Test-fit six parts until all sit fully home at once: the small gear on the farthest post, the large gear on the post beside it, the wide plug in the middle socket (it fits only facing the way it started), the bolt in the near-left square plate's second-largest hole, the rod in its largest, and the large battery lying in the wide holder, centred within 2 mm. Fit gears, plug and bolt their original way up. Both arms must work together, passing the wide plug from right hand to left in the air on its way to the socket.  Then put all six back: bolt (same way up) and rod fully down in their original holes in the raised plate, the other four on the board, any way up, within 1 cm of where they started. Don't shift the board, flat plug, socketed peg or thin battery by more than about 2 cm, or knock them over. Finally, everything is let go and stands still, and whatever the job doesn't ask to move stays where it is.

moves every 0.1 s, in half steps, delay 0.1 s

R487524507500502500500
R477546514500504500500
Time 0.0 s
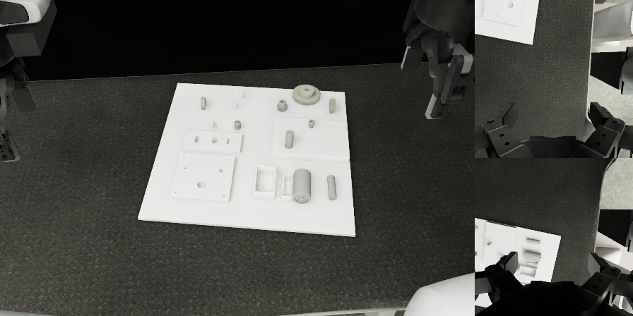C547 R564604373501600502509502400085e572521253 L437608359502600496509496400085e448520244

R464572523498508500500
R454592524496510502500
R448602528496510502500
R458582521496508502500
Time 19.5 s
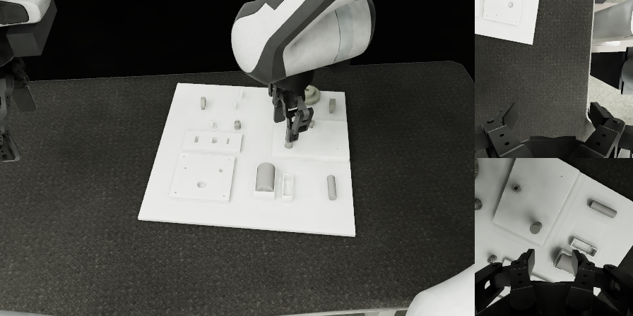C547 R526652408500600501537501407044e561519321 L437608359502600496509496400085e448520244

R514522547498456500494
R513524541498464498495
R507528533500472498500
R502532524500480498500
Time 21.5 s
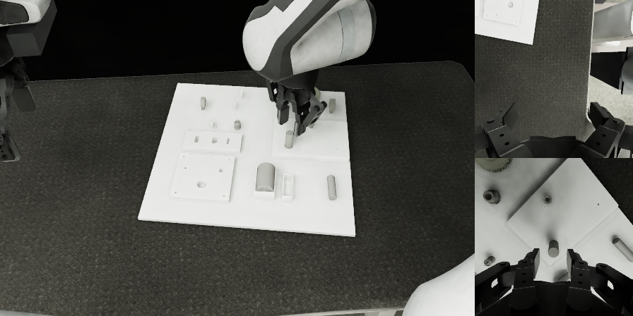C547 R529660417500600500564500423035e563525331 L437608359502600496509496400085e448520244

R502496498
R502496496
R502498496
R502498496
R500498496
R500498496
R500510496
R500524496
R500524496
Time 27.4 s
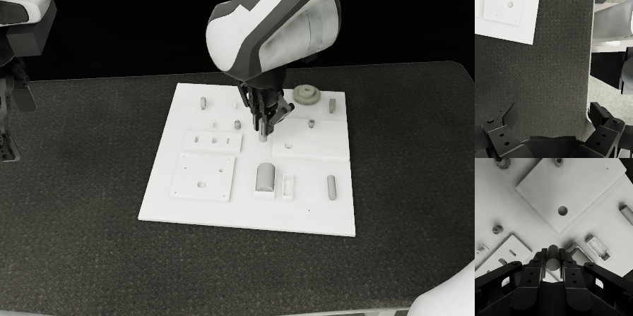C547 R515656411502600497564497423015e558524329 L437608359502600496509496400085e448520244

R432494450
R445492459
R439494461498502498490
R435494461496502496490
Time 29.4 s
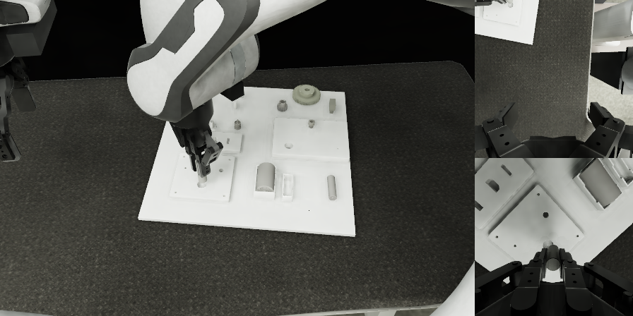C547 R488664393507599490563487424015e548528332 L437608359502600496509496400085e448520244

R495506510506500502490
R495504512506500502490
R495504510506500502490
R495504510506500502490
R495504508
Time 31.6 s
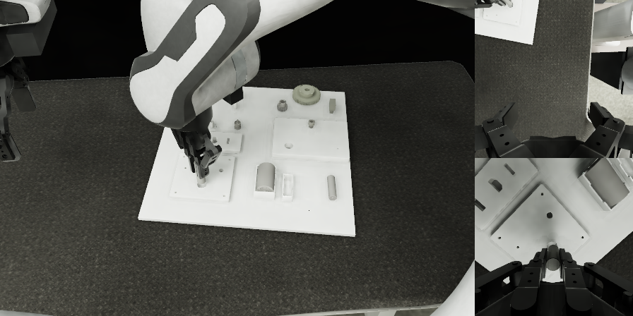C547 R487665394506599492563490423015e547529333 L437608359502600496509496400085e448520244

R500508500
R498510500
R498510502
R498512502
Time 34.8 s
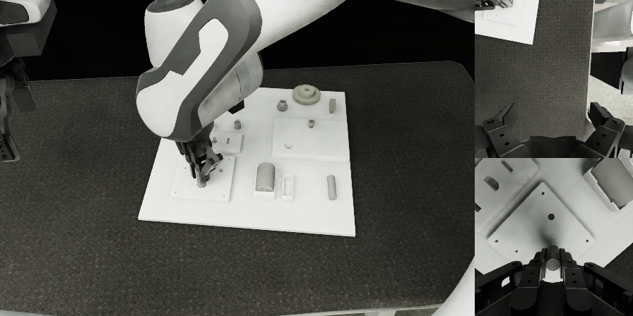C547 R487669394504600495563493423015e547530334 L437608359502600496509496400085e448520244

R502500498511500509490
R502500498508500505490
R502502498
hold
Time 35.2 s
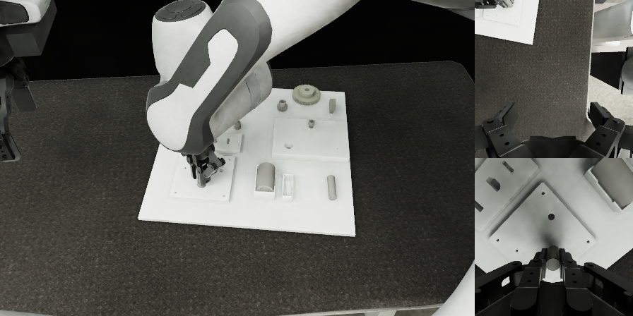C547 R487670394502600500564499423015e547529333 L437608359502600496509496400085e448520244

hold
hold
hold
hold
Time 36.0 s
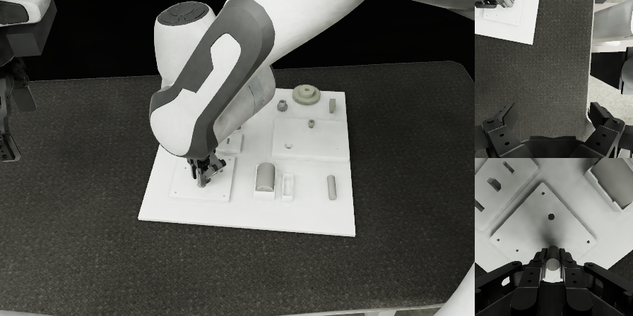C547 R487670394500600502564501423015e547529332 L437608359502600496509496400085e448520244

R502498500498500500516
R502498500498500500516
R504500498498500500508
R506500496
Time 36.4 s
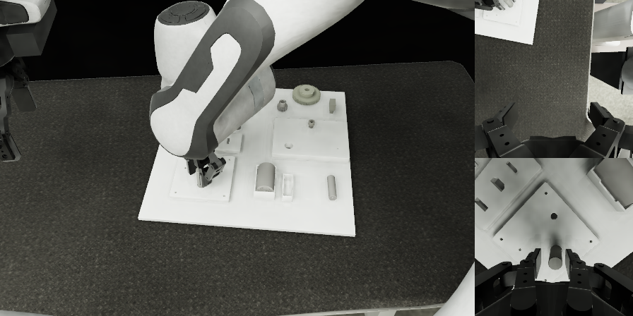C547 R486669394499600503564502423031e547529332 L437608359502600496509496400085e448520244

R506500496
R506500496
R506500496
R506500495
R506500495
R504500494
R500484494
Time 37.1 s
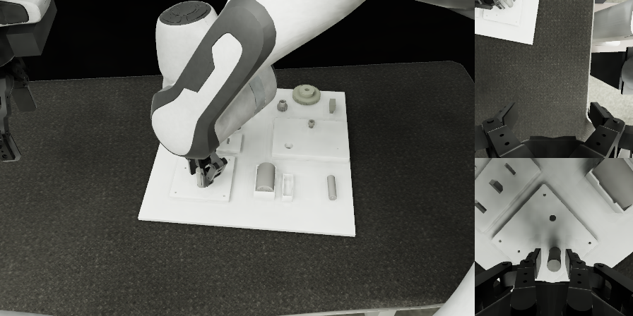C547 R487670394500600502563502423031e548528332 L437608359502600496509496400085e448520244

R498468496
R498454498
R498442498
R498440498
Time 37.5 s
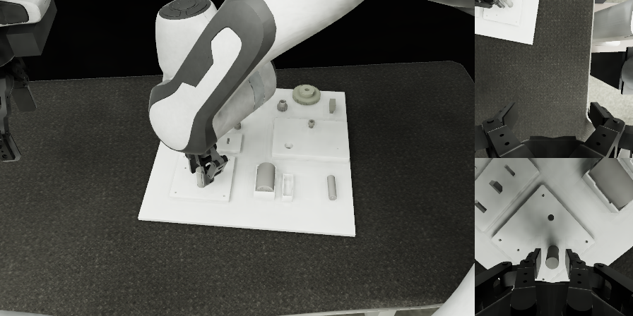C547 R488666394500600501563501423031e549527330 L437608359502600496509496400085e448520244

R498444498
R517458509
R538474521
R561484535
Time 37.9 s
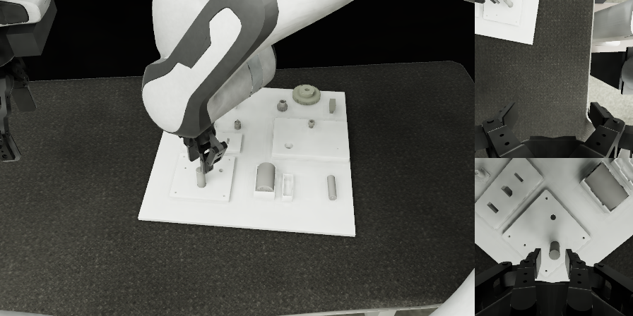C547 R489660396500600502564501423031e551525327 L437608359502600496509496400085e448520244

R575492544
R577492544
R577492546
R577490546
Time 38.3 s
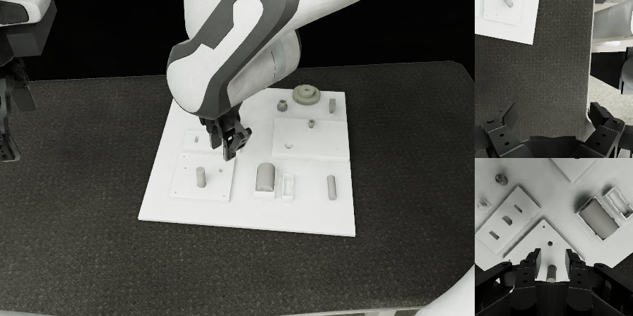C547 R499659402500600501563501423031e554524328 L437608359502600496509496400085e448520244

R571488544498500500500
R572488548
R572486552
R568486554
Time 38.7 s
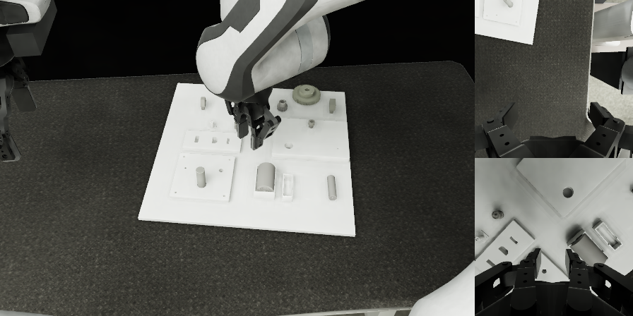C547 R511659409500600500563500423031e557524329 L437608359502600496509496400085e448520244

R568486556
R568488558
R566492557
R565494559
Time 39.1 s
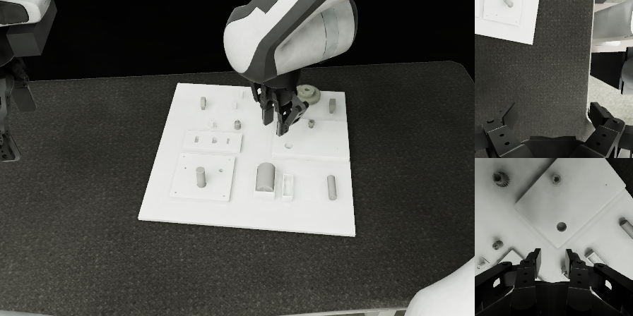C547 R523657416500600501563500422031e561524330 L437608359502600496509496400085e448520244

R567498562
R563500561
R555512559
R544520552
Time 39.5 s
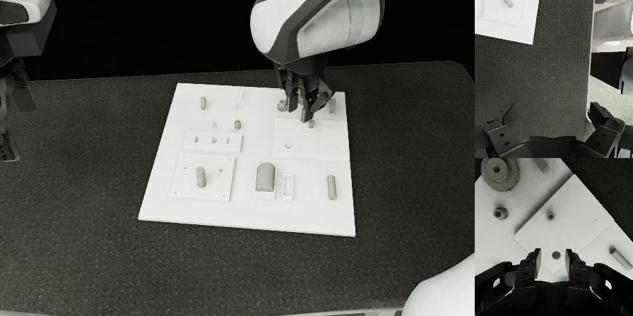C547 R535656423501600501563500422031e564525332 L437608359502600496509496400085e448520244

R533526545
R523528538
R513522533
R506522529
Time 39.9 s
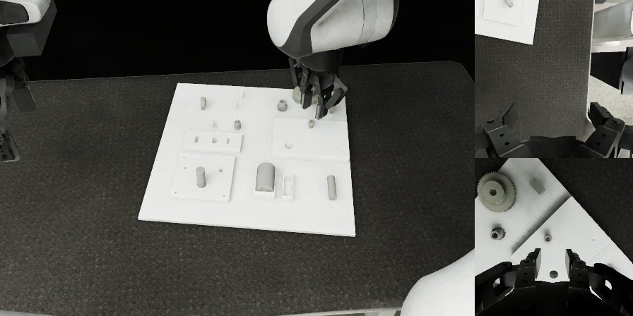C547 R541659427500600500563500422031e566527335 L437608359502600496509496400085e448520244

R500522524
R496524522
R496526520
R496526522
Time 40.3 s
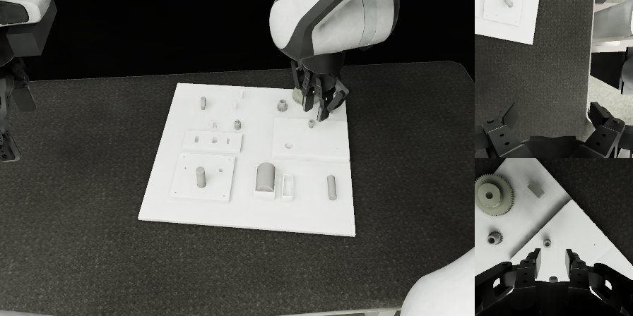C547 R542661428500600499563499422031e566528337 L437608359502600496509496400085e448520244

R496526522
R496520524
R498514524
R498510526
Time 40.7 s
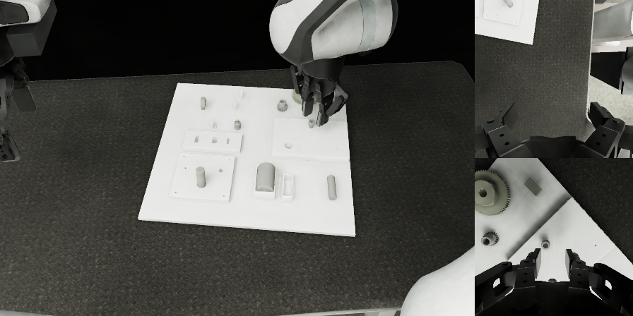C547 R542664427500600498563498422031e566529339 L437608359502600496509496400085e448520244

R498506526
R496506524
R496506524
R496508520
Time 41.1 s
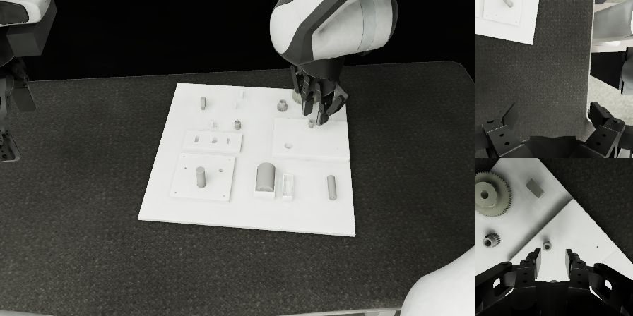C547 R542664429500600499563499422031e566530339 L437608359502600496509496400085e448520244

R497506514
R499504508
hold
hold
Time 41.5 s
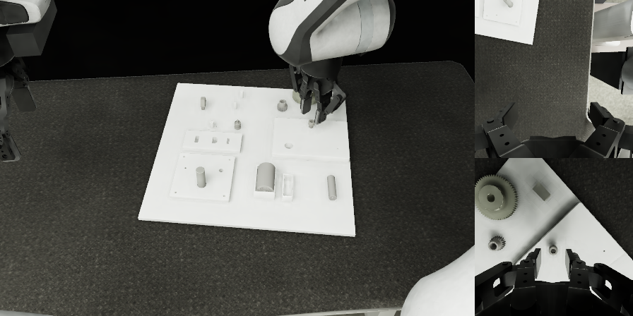C547 R542665431499600500563500422031e566531341 L437608359502600496509496400085e448520244

hold
hold
hold
hold
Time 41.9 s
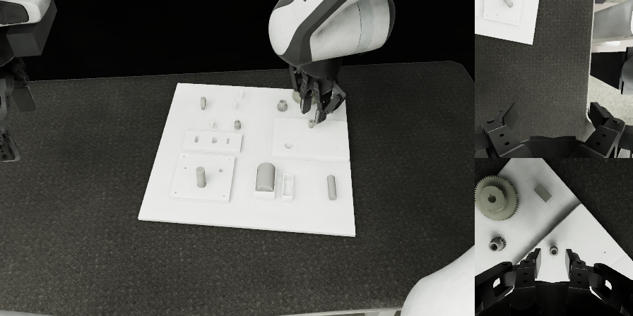C547 R542665431500600500564500423031e566531341 L437608359502600496509496400085e448520244

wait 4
R500506498
R500514498
R500520498
R500520498
R498524498
R498526498
R496522498
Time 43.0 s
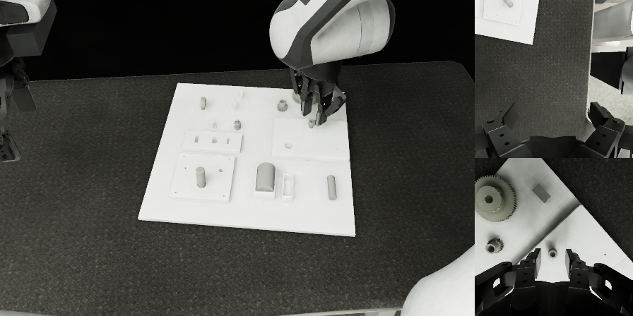C547 R542667431500600500564500423031e566532342 L437608359502600496509496400085e448520244

R496520498
R498520500
R498516500
R498514500
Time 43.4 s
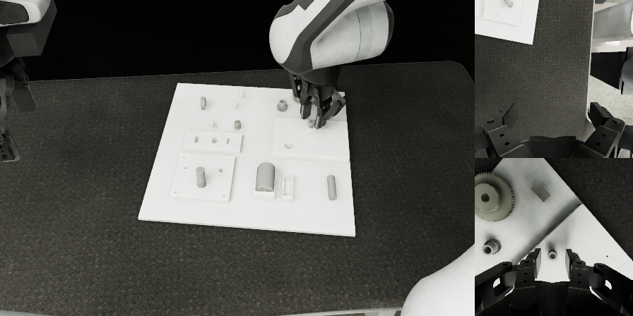C547 R542669431500600500564500423031e566533343 L437608359502600496509496400085e448520244

R498510500
R496508500
R498508500
R498506500
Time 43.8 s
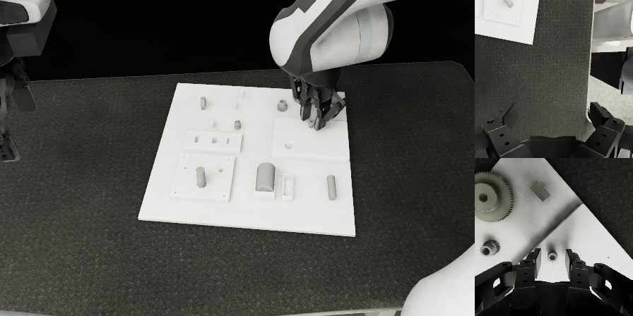C547 R542670431500600500564500423031e566533343 L437608359502600496509496400085e448520244

hold
hold
hold
hold
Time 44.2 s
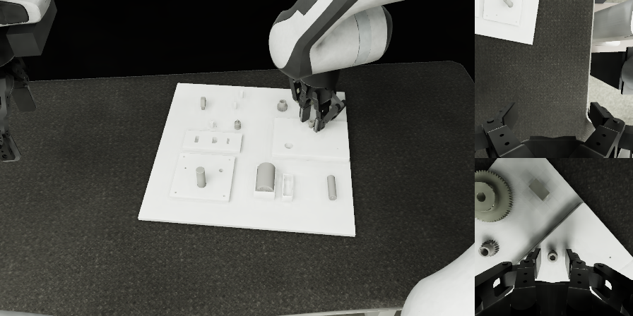C547 R542670431500600500563500423031e566533344 L437608359502600496509496400085e448520244

R500498500500500500469
R500498500500500500469
R500498500500500500472
R500498500500500500482
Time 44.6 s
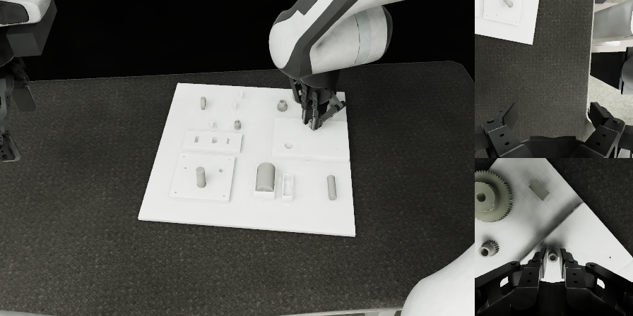C547 R542670431500600500563500423015e566533343 L437608359502600496509496400085e448520244

R500498500500500500489
R500498500500500500489
R500498500500500500489
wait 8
R500490500
R500484500
R500476500
R500468500
R500458500
R500450500
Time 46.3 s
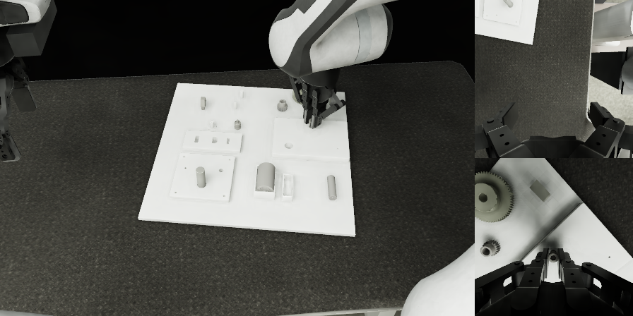C547 R542669431500600500563500423012e565533343 L437608359502600496509496400085e448520244

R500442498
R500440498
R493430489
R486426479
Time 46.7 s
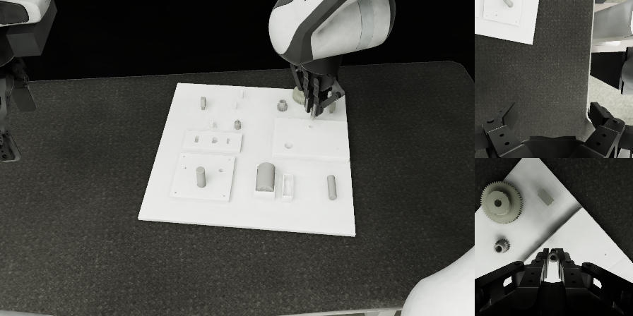C547 R542662433501600503564501423012e565530339 L437608359502600496509496400085e448520244

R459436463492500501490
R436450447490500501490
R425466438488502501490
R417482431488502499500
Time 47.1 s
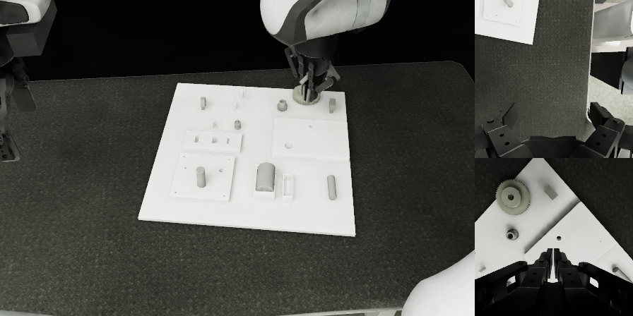C547 R537653431502600502564500423003e564527335 L437608359502600496509496400085e448520244

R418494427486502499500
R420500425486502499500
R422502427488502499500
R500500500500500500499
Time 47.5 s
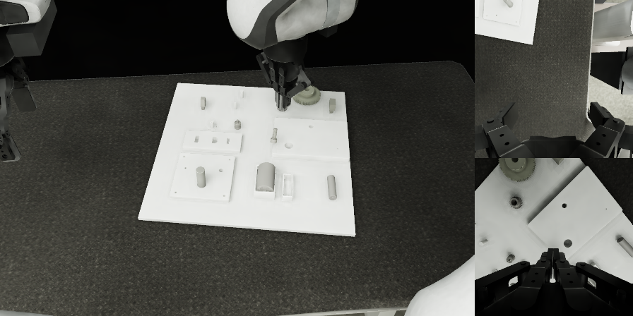C547 R524652423504600498564497423001e561526332 L437608359502600496509496400085e448520244

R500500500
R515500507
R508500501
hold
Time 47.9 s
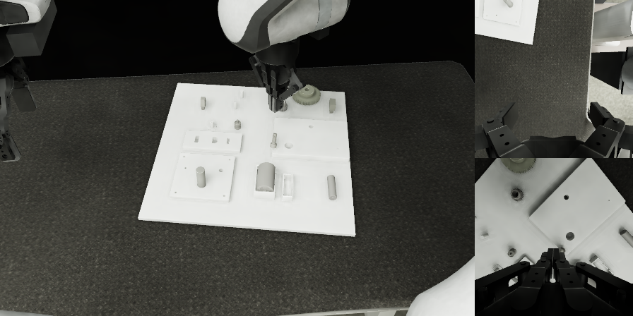C547 R522652423504600499563497423001e560525332 L437608359502600496509496400085e448520244

hold
R500500496498498500527
R500500496498498500527
R500500496498498500524
